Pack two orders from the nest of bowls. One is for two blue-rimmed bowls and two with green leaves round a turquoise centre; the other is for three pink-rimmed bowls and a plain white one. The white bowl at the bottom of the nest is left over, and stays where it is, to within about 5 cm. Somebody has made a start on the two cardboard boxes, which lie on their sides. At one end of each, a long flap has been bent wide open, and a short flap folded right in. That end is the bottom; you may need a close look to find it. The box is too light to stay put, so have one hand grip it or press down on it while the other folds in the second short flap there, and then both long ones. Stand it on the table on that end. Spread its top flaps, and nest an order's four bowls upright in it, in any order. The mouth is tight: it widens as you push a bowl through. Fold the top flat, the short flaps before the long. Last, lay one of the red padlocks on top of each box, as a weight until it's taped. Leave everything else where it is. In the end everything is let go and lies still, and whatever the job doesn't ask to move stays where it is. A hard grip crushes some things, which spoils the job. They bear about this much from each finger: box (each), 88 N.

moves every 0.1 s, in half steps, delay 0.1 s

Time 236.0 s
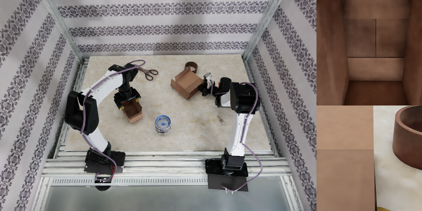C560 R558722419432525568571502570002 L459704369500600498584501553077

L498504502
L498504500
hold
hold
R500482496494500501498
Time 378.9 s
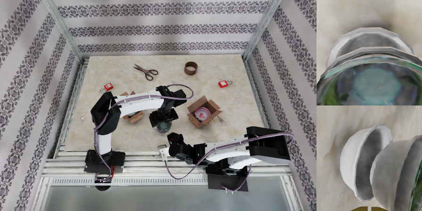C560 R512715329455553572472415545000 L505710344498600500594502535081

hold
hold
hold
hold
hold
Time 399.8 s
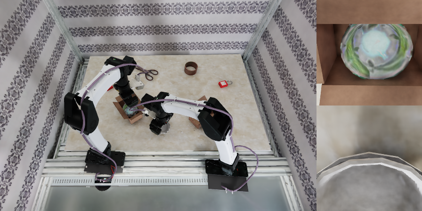C560 R503721345501600499556500583079 L458693371499600500559500419092

R500498500500500500488
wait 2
R511474493495500494490
R521448486493500491490
R531408489493502491490
R540378496497504494490
R559364508500508500490
R580356518505512506490
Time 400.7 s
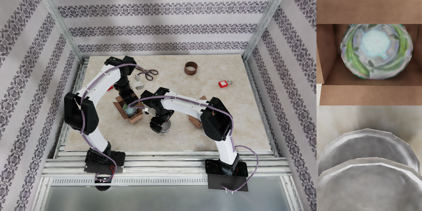C560 R505712344504600497556500583079 L458693371499600500559500419092

R591372522505514508490
R591396522505514508490
R580422518505510506490
R580448518502510504490
R586464517502510502490
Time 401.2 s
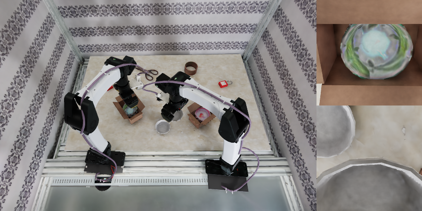C560 R519695351500600500564500577079 L458693371499600500559500419092

R592476516500510500490
R594480516500510500490
R592480516500510500490
R592482514502508500490
R590484516504508502490
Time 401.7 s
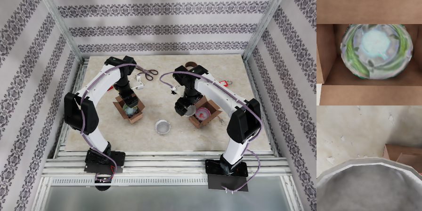C560 R537693357500600499571501570079 L458693371499600500559500419092

R589490521506508501490
R583492527508508503490
R567508529510506503490
R551518529513504505490
R537522524515502504490
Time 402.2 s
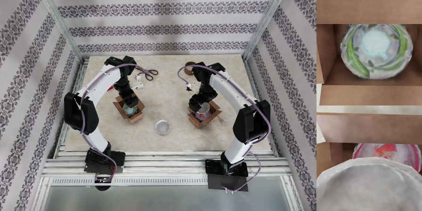C560 R554696361501600497577501564079 L458693371499600500559500419092

R527514525515500504490
R516506518515500504490
R507502511512500503490
R504502502508500503490
R504500500508500501490
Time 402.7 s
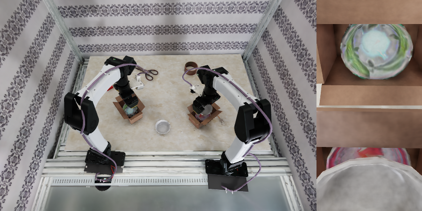C560 R558703363501600497578501563079 L458693371499600500559500419092

R504498500508500501490
R504498500508500501490
R504498500506500501490
R502494502508500503490
R502490504508500503490
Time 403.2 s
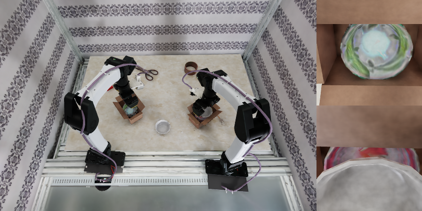C560 R559707361501600495578502563079 L458693371499600500559500419092

R502486504508502503490
R503484506508502503490
R503484506508502503490
R502482504508502503490
R502484504508502501490
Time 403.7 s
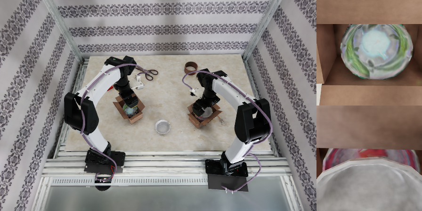C560 R559707361501600496577502563079 L458693371499600500559500419092

R500490502
hold
hold
hold
hold
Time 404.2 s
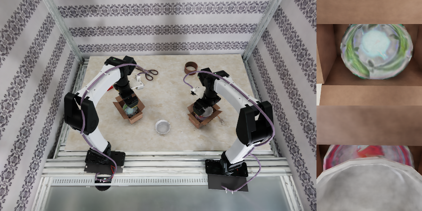C560 R559705362500600499578501563079 L458693371499600500559500419092

hold
R498520504502500502490
R497536506506500503490
R498548502
R498542504504500502490
R497526508
R498528502
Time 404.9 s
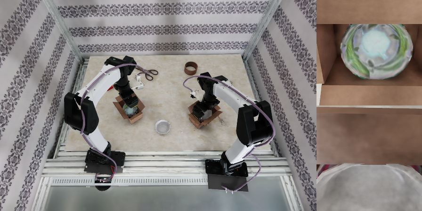C560 R559711361499600501578500563079 L458693371499600500559500419092

R500534498
R501536494
R503536490494500499490
R503532492494500499490
R501528492494500499490
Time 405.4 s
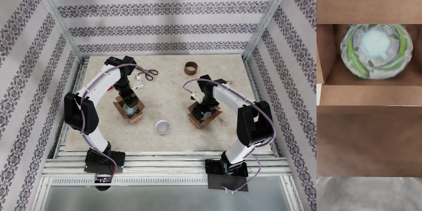C560 R559715361499600503578499563079 L458693371499600500559500419092

R503528490492500497490
R505526487490500497490
R505526487490500497490
R502526486490500497490
R504526485490500497490
R505526487490500497490
R504526485490500497490
R504526485490500497490
R504526485490500497490
R505526487490500497490
R503510490487500495490
R501494492485500496490
R501492494487500495514
R500492498490500497500
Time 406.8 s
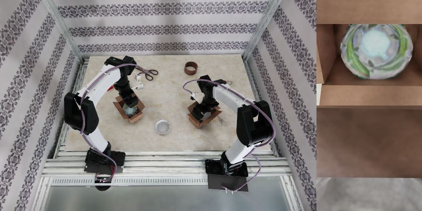C560 R559715361499600503578499563080 L458693371499600500559500419092

R501496494490500497500
R503496488488500497494
R502480486487500495500
R502466486487500495504
R502452486487500495506
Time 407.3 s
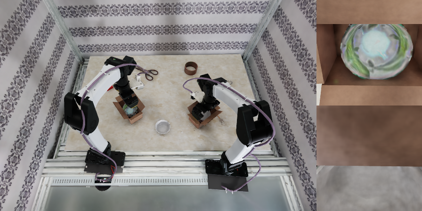C560 R560713361500600501578500563087 L458693371499600500559500419092

R504446481485500496500
R506428479488500497500
R506412479488500497500
R501412492494500499500
R498422500498500500500
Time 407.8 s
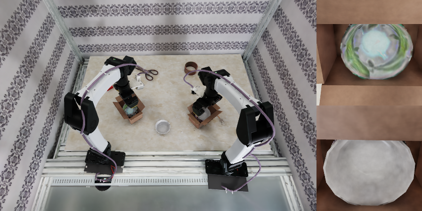C560 R559701362500600499578500563091 L458693371499600500559500419092

R501452494
R503476488494500499500
R504490483492500497500
R503492488494500497500
R503492490
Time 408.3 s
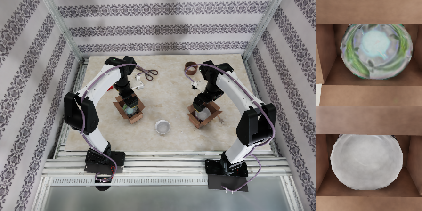C560 R559694363499600501578500563091 L458693371499600500559500419092

R501492492
R502492496
R500494498
hold
hold
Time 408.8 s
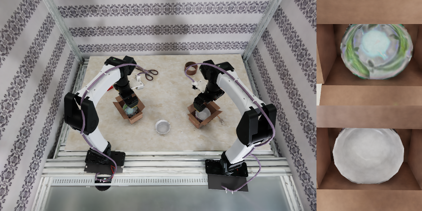C560 R559693362500600499578500563091 L458693371499600500559500419092

hold
R498504502
R498504502
R500504502
R500504502
R500504502
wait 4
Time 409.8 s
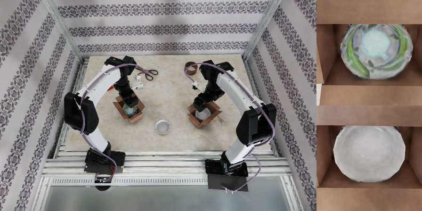C560 R559693361500600498578501563091 L458693371499600500559500419092

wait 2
R509504511502496518500
R520506520502492534500
R529508527503488548492
R527510527504480556492
R514510523507474562490
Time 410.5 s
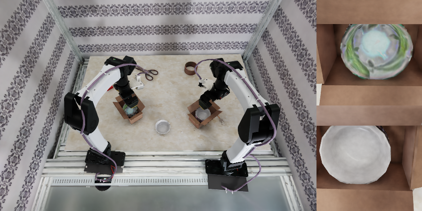C560 R566693365488599499579510560087 L458693371499600500559500419092

R506508521507472566494
R508510521507472564492
R510508519507472564495
R519504524510472559493
R525496525514474553495
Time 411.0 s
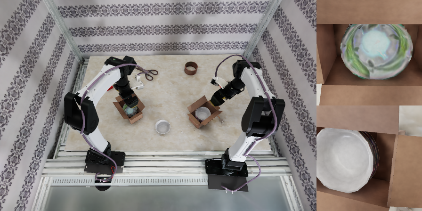C560 R574698370457590497568534565074 L458693371499600500559500419092

R510488515514478541500
R492500501505482530500
R479510492496486521500
R477520494490490515500
R479522494489492513500
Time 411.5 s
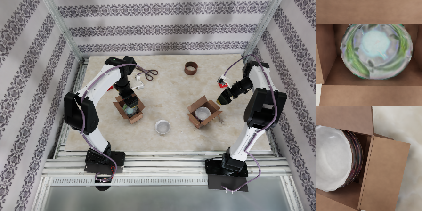C560 R580701373445583495557542570071 L458693371499600500559500419092

R479516494491494511500
R481510494493494511500
R483508496493494509500
R485510496493494509500
R485510496493494507500
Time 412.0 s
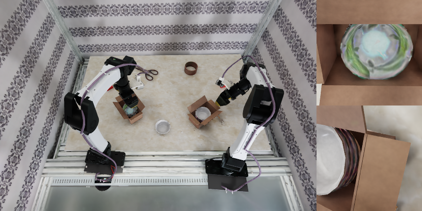C560 R579706374443582490556547568071 L458693371499600500559500419092

R485508494493494507500
R485504494495496507500
R487498493497496506500
R487496493499496506500
R489496493499496506500
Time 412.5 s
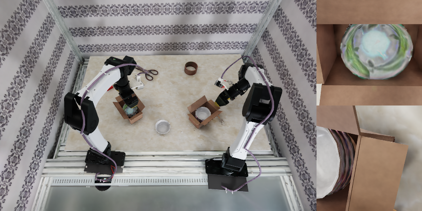C560 R579708374443581487555549567071 L458693371499600500559500419092

R489496493499496506500
R487496493499496506500
R489496493499496506500
R489496493499496506500
R491496493497498506500
R493496495
R494496497
R496496498
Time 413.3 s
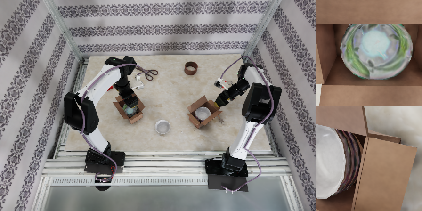C560 R578708373442580485553551568071 L458693371499600500559500419092

R498496500
hold
hold
hold
R500520502492500499500
R500538502484500498500
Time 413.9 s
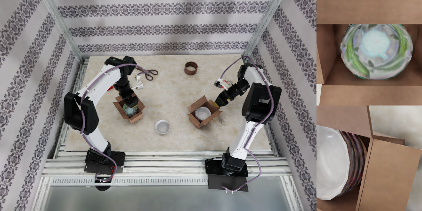C560 R577708373441579485552552567071 L458693371499600500559500419092

R500550500478500498500
R500542496482500498500
R504522496487502495500
R504506498495502494500
R504500496495502494500
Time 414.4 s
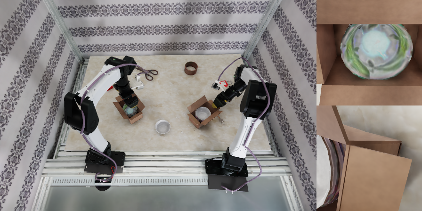C560 R576714374439577478551558564071 L458693371499600500559500419092

R501502492496504496500
R495500487494502497500
R488500483492502497500
R484500480490502497500
R483498476488504497500
R485498473488506497500
